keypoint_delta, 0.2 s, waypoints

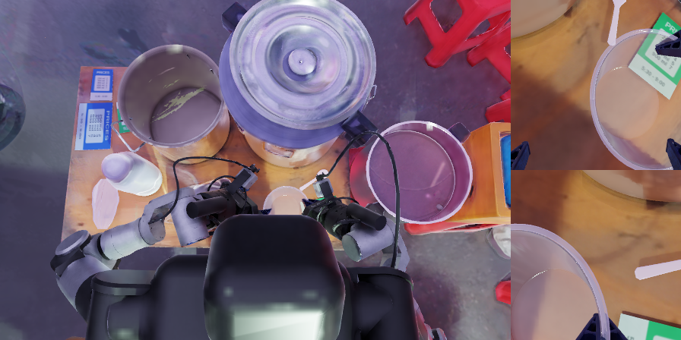R 148 1068 102, -45 78 44, 87 28 40, 3. L 8 1010 99, 59 77 24, 67 -32 -67, 91. Camera 1151, 0 98 18, 100 0 0

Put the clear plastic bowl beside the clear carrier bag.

R499499500503500503495498500 L500500500503499497497502502
